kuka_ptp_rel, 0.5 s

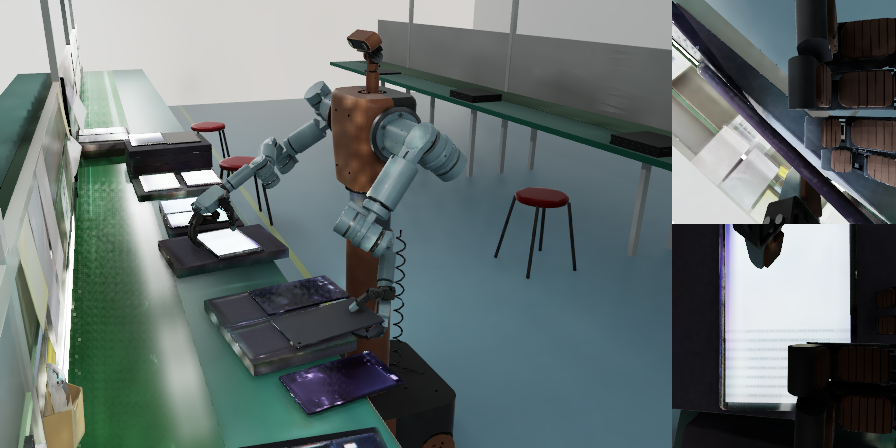R joints 140 -63 4 95 -8 -60 -95, 455 -232 83, -44 9 -89, -85 27 45, 112, tips -77 -53 120, -109 -179 111, -85 -191 107, -14 -82 62, 5 -92 52. L joints -129 -83 28 95 -23 -118 -90, 252 411 38, 94 -28 18, 28 35 -89, 7, tips -73 84 99, -71 112 107, -39 94 85, -12 82 61, 8 92 53. Torso joints 137. Base. Camera 855 1811 858, -35 -87 -34, -93 38 0

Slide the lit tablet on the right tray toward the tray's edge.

R: PTP_REL {A1 -7.54, A2 2.76, A3 -0.71, A4 7.07, A5 -8.90, A6 -4.97, A7 2.57}
R: GRIP(113.8)
R: SET_thumb({thumb_x 1.0, thumb_y -4.6, thumb_z -2.1})
R: SET_index({index_x -14.9, index_y -23.2, index_z -17.3})
R: SET_middle({middle_x -15.5, middle_y -25.6, middle_z -20.3})
L: PTP_REL {A1 0.42, A2 0.08, A3 -0.08, A4 -1.59, A5 0.48, A6 1.18, A7 0.21}
L: GRIP(0.0)
